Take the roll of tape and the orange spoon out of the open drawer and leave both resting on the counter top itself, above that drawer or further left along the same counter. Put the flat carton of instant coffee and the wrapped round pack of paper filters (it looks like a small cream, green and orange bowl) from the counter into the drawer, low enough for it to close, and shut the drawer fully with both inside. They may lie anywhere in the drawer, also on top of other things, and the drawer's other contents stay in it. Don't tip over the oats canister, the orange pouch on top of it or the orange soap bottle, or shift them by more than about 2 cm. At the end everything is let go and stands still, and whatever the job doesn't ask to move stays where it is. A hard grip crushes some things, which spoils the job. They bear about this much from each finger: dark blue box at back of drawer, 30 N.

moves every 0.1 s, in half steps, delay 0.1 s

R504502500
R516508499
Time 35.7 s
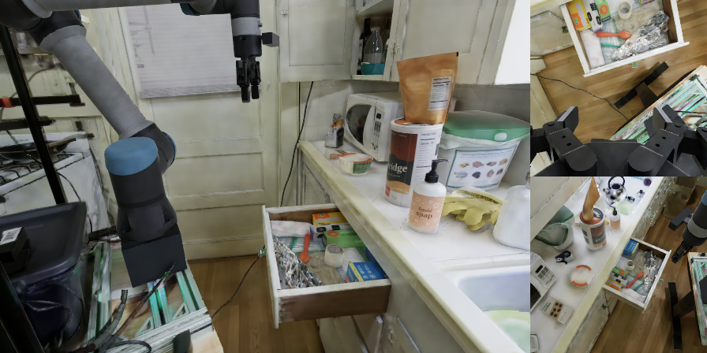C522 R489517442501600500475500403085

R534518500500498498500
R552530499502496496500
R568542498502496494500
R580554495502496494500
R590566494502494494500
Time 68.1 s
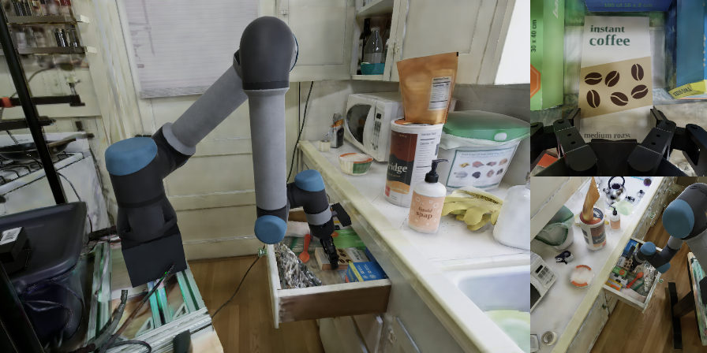C522 R547639419527596502508500400071

R506504500
R506504500
R506504502
R504504502
R502504500
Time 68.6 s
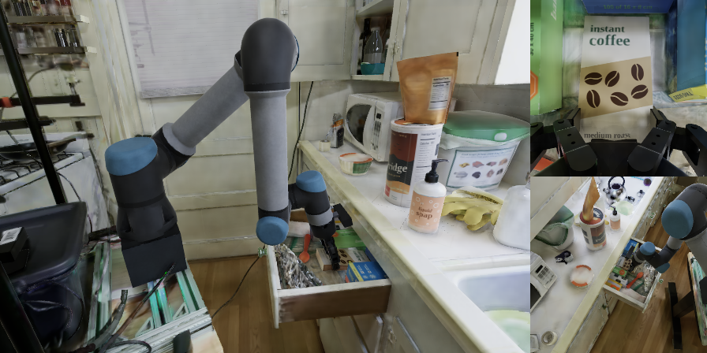C522 R548640419527596502508500400071

R502502500
hold
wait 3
R500500500500500498514
R500500500500500498514
R498500500500500500514
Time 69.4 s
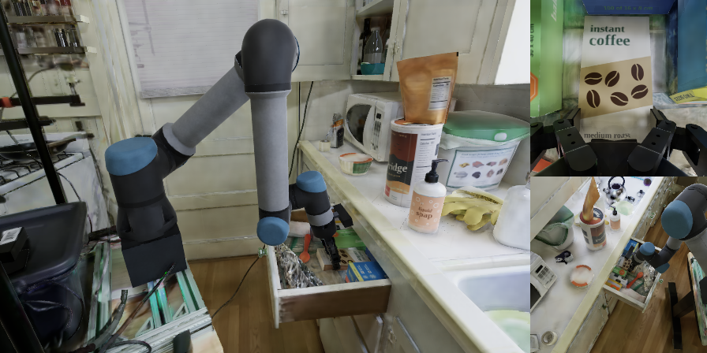C522 R548640419528596502508500400076

R500500500500500500509
R498488498
R496474498
R492466498
R492464500
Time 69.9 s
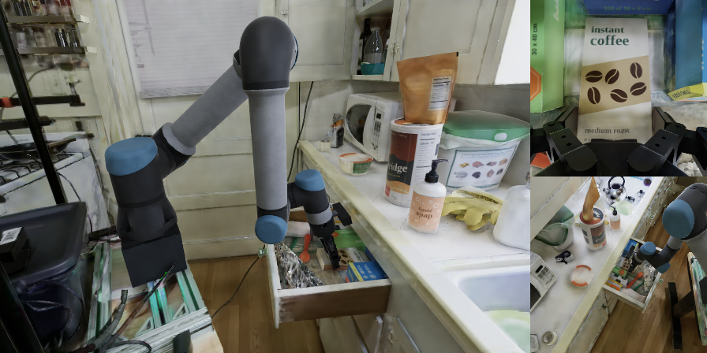C522 R547637419528596502508500400085

R492464498
R492464498
R492468498
R496470500
R498472500
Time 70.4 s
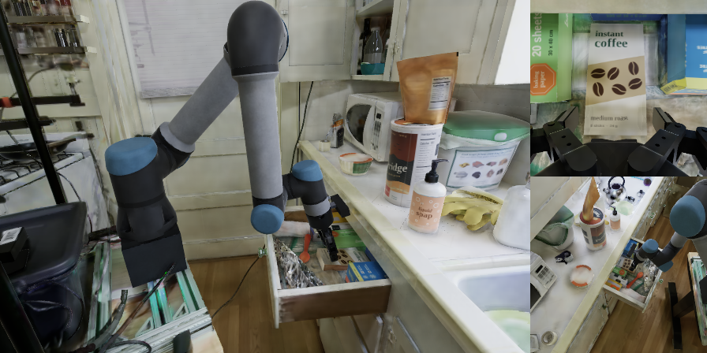C522 R545631418528596502508500400085

R500480498
R500490498
R500496500
R500496500
R500496500
R500498502500496500500
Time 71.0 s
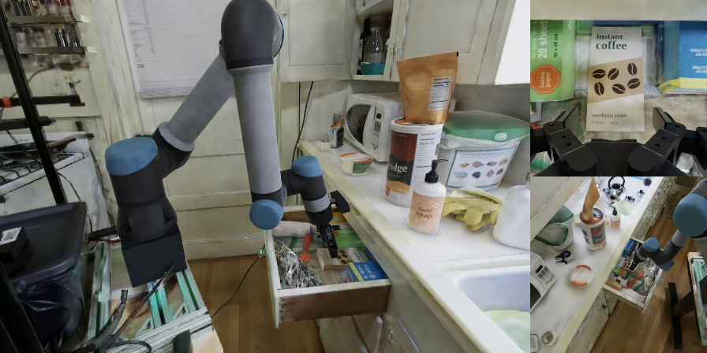C522 R545628418528596502508500400085

R497500510498488502500
R491500519494474506500
R488502527491462509500
R484502535489450511500
R480502541487442511500
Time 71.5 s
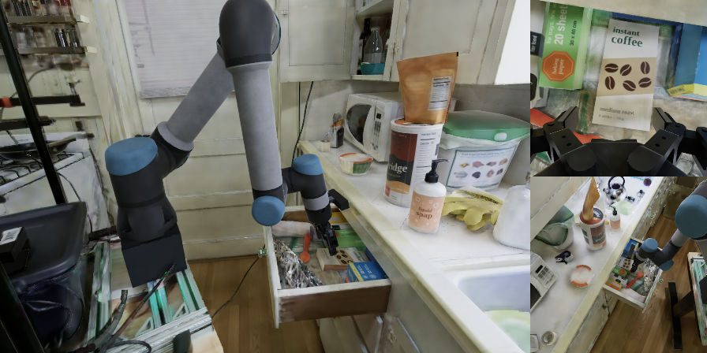C522 R543629423523597503529496404085

R477500546487434513500
R475500546487430513500
R473500546487428513500
R471498544489428513500
R471496544491430513500
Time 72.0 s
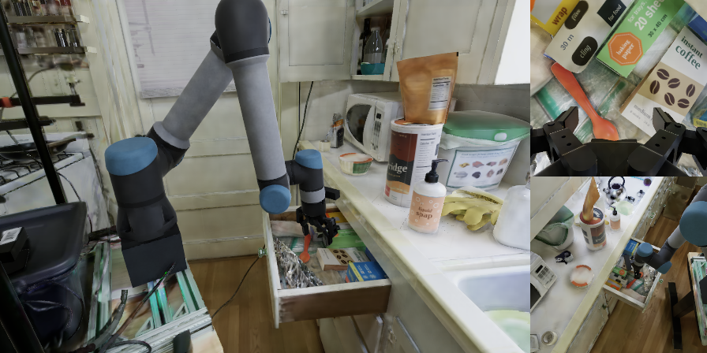C522 R536629433511599502575494434085

R472494540493434512500
R474496536493442512500
R478496527495450510500
R483496521496462508500
R491496513498476504500
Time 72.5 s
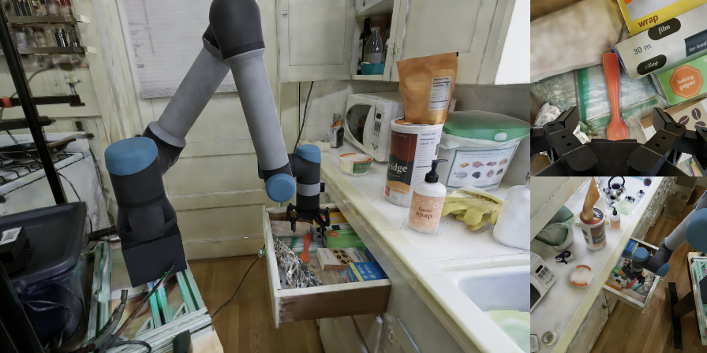C522 R530629440500600500596500473085

R498496506500490500500
hold
hold
hold
hold
